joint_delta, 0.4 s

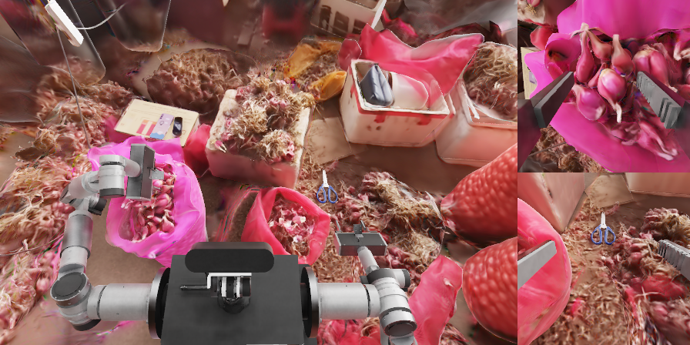R joints 66 -68 -67 -138 28 65 1, 320 -418 330, 79 -4 -61, -1 -100 5, 92. L joints -157 -70 137 -128 -66 128 8, 401 286 529, 34 -6 -94, -94 2 -34, 56. Camera -94 -40 1437, 50 -2 -86, -1 -100 2

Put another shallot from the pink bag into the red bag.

L504536507481492497521501
